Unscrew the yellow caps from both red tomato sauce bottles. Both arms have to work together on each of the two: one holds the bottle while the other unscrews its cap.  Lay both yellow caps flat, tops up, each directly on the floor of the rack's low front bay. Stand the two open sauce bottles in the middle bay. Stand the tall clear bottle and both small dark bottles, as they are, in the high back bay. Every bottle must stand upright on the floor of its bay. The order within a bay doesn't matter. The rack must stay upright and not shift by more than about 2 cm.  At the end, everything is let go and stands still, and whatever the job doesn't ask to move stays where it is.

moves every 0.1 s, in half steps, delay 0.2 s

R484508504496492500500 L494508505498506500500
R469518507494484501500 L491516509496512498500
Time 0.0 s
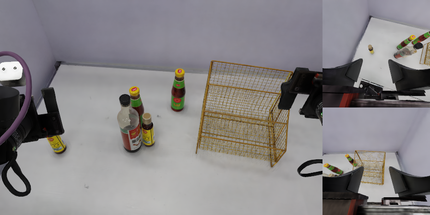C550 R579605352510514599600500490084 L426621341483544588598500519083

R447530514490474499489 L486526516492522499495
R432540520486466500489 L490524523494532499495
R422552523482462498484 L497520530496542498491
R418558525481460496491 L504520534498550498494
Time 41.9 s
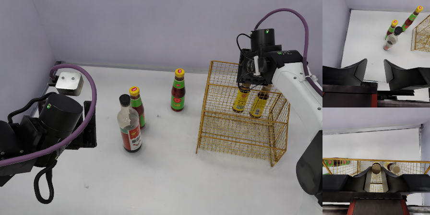C550 R568649401512569571599497485029 L449629340502552585600501498054

R503516492502506500490
R503510492502506500490
R503504492502506500490
R503502492502506500490
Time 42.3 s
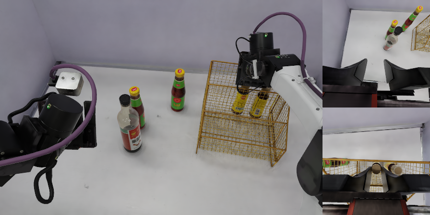C550 R568651401512569571599497485029 L449629340502552585600501498054

R503504490
R503504488
R503504490
R501502494
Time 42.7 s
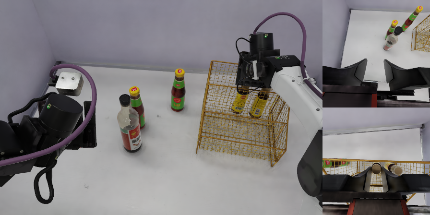C550 R568651401513568572599498485029 L449629340502552585600501498054

hold
hold
hold
hold
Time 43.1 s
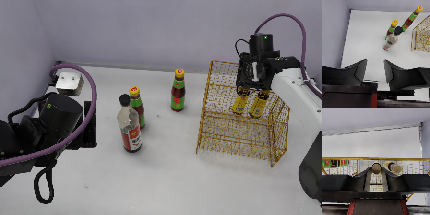C550 R569651400514568572598498483029 L449629340502552585600501498054

R500502500498500500516
R500502500498500500516
R500502500498500500515
R500506498
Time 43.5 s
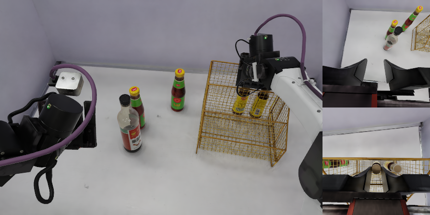C550 R569651400515568572598498482035 L449629340502552585600501498054

R500508498
R500510496
R500510496
R499490494 L490496499502498500500
R497470492 L482494498502494500500
R495444489 L469490495502490500500
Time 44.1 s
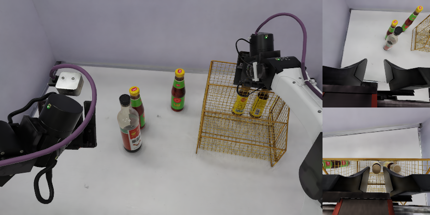C550 R569650400515567573598498482043 L449629340502552585600501498054

R492436483 L459488492502486500500
R473448471496496498500 L447486490502482502500
R458464464498496496500 L438482489502480502500
R439488456499494494510 L434478487504478502500
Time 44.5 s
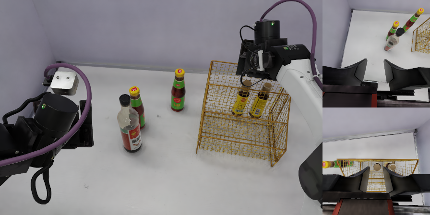C550 R568637400514564576598499482043 L447628340500551586600500500054

R431484455506494495510 L434476487504478502500
R429482455511494495512 L436472485504480502500
R432482463516496496506 L436470485506480501500
R430488471518498496506 L434470485506480501500
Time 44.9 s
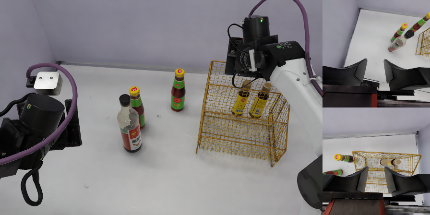C550 R557633394511563577599498488053 L439627339491551586600500510054

R431494477520498496500 L436470483504482504500
R429496478520498496500 L438472485502482504500
R429494478522498498500 L444472482502484504500
R429490480522498498500 L446474482502486504500
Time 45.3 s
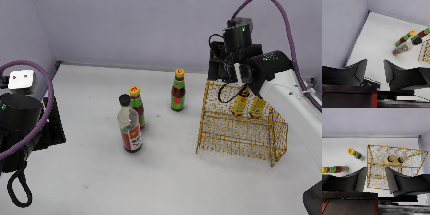C550 R544630388508556582600497493059 L429624337481548586597498522054

R429488480522498500500 L448474482502488504500
R429490480522498500500 L450474481502490504500
R431492477522500500500 L452472483502490502500
R431494477522500500500 L472474487
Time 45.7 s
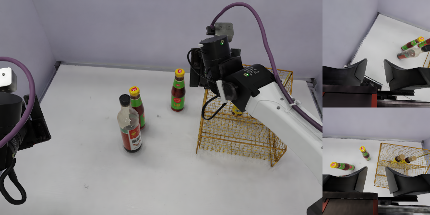C550 R531627383504548588600496498059 L420622336470546583594499534054

R429492478522500500500 L489478493
R431492477522500500500 L506482497504510500500
R431494477522500500500 L508484497504510500500
R431498477522498498500 L506482497504508500500
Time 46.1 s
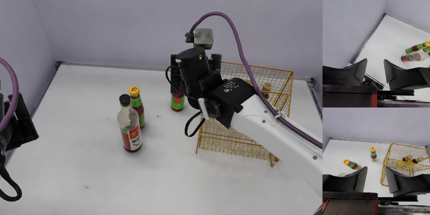C550 R517625379500538592600497502059 L414621334465547581592500540054

R429502478522498498500 L504482500504506500500
R427506480522498496500 L502484500
R426512482519498494500 L500490500
R422522484519498492500 L500496500
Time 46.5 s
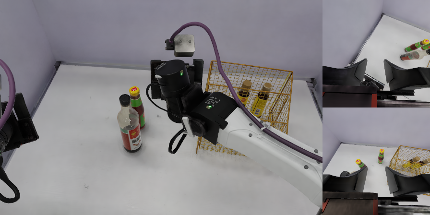C550 R505621373495527596600499505059 L415619334467546583593500537054

R420532485517498490500
R420540483517498490500
R420542483517498490500
R447540492511500491500
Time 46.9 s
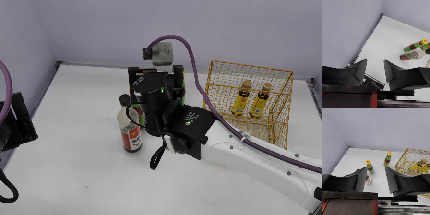C550 R492619369491516598600500509059 L415619334468546583593500536054

R453546495511500491500
R461548496509500491500
R457552495509500491500
R463552496505500489500
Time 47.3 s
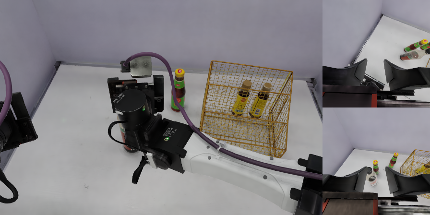C550 R482620366489509599599500511059 L415619334468546583593500536054

R467556496505498487500
R476556499503500488500
R480556500503500490500
R478560500501500488500
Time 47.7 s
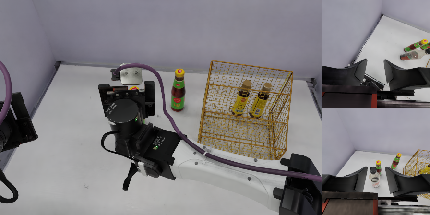C550 R477622364489504599599501511059 L415619334468546583593500536054

R480560500501498488500
R480560500499498488500
R482560500498498486500
R482560500498498486500
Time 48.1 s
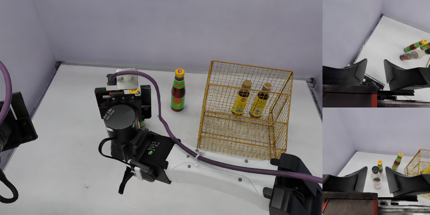C550 R475624364489502599599501511059 L415619334468546583593500536054

R484556500498498486500
R488554499498498486500
R492552501496500486500
R494552501496500486500
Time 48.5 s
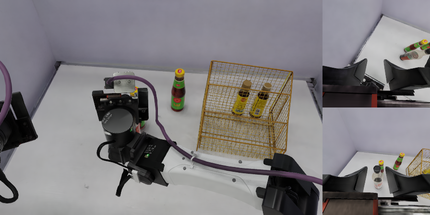C550 R473625364488500599599502512059 L415619334468546583593500536054

R494552503496500484500
R494552503496498484500
R494548501496498486500
R496532500497498490500
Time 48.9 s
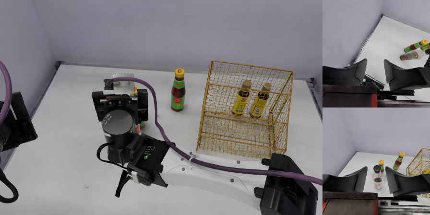C550 R473626364489500599599501511059 L415619334468545583593500536054

R496508500
R498494500
R498492498
R498492500
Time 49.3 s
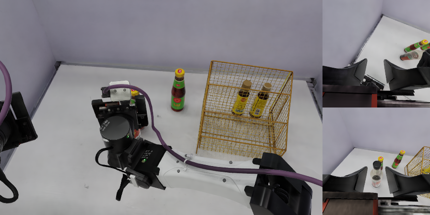C550 R472632364489503599599495511059 L415619334468545583593500536054

R498492500
R498492500
R500492500
R500492500
R500492500
R500492500
R500492500
R500492500
R500492500
R500492500
R500492500
R500492500
R500492500
R502494500
R502496500
R502504514
R501508526
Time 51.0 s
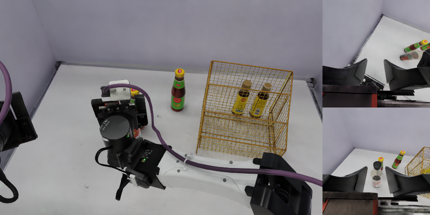C550 R472632364489502599599495512059 L415619334468545583593500536054

R501508530
R500520532
R502532534
R500542532
R497542530
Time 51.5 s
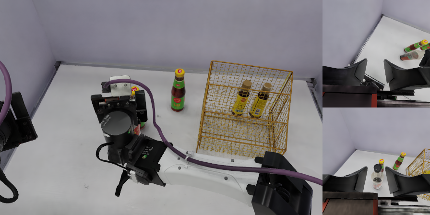C550 R472629366488501599599497513059 L415619334468545583593500536054

R495536529
R497532528
R497530530
R499528526
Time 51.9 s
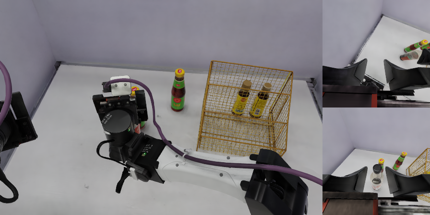C550 R472633368487502599599495513059 L415619334468545583593500536054

R500526520
R500522516
R500520514
R500522514
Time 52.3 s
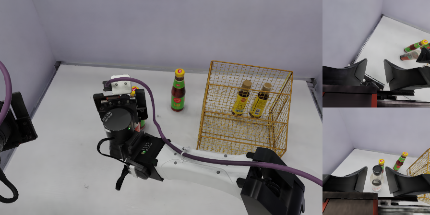C550 R471634370487502599599495513059 L415619334468545583593500536054

R500522514
R501520512
R501514508
R502504504
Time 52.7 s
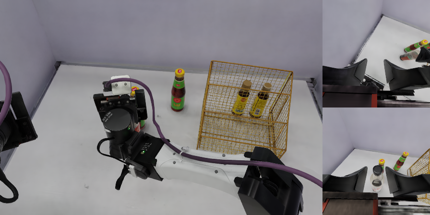C550 R471635371488502599599495513059 L415619334468545583593500536054

hold
hold
hold
hold
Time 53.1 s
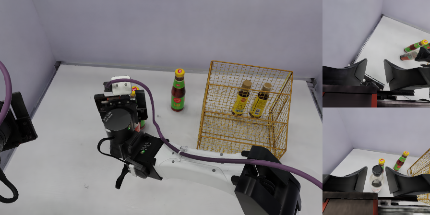C550 R471636372488502599599495512059 L415619334468545583593500536054

R502506502
R504510504
R507512505
R504512504
R504514502
R502516498
R502516498
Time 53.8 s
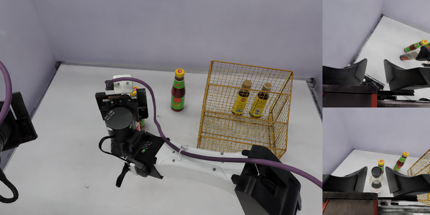C550 R472636373488501599599497512059 L415619334468545583593500536054

R502518498
R502518498
R502518498
R502516498
R500510498
R500504498
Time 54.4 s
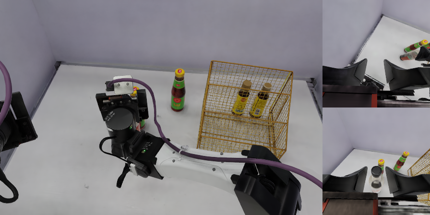C550 R472637373488502599599496512059 L415619334468545583593500536054

hold
hold
R500502500500500500460
R500502500500500500460
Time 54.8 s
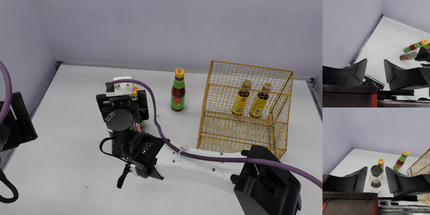C550 R472637373488502599599496512059 L415619334468545583593500536054

R500502500500500500460
R500502500500500500470
R500502500500500498470
R500502500500500498471
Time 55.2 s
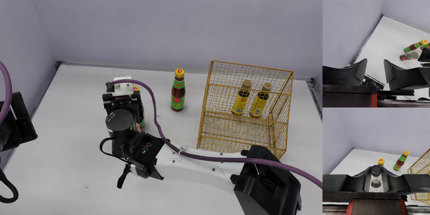C550 R472637373488502599599496512030 L415619334468545583593500536054

R500492500
R500482500
R500470500
R500458500
R506442497
R512428497
R526410495
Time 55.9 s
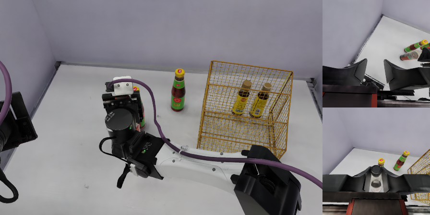C550 R472637373488503599599495513030 L415619334468545583593500536054

R538392494
R554372494505500506490
R568352495507502511490
R558354496510502517490
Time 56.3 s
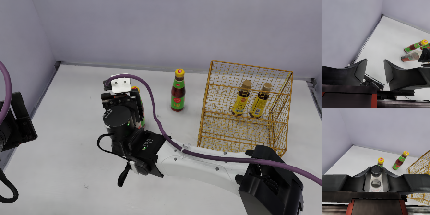C550 R473637372486508599598490514030 L415619334468545583593500536054

R544356495515502523490
R543342491519502528490
R533350490519500528490
R529352491519500530490
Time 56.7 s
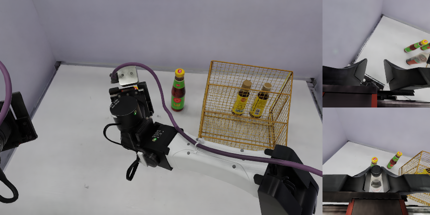C550 R479635373488513598598483515030 L415619334468545583593500536054

R527354493522502532490
R523360493522504532490
R540342494522504532490
R540344494522504532490
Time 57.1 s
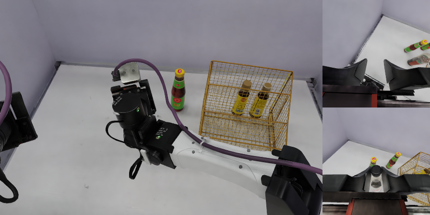C550 R480633372486515598597483516030 L415619334468545583593500536054

R538348494522504532490
R548342495521502530490
R558344494519500526490
R550358495519500524490
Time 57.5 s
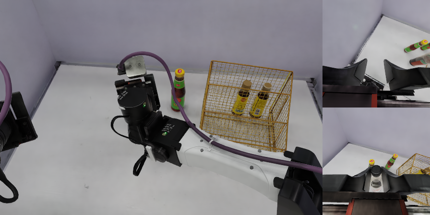C550 R484627372487513598598485515030 L415619334468545583593500536054

R562348493519502524490
R543364491519502524490
R549362491517500522490
R559354489517498522490
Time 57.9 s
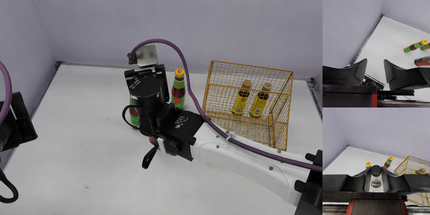C550 R490620373487512598598487514030 L415619334468545583593500536054

R553360490517498522490
R563348489519500524490
R547360487521500524490
R551358486521498524490
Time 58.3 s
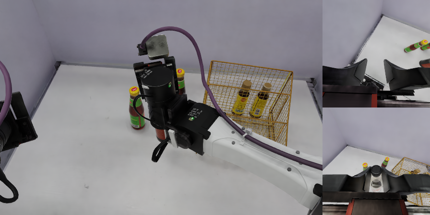C550 R496615373487513598598486515030 L415619334468545583593500536054

R561356487519498522490
R553366488518498520490
R565354487521500522490
R546368483521500522490
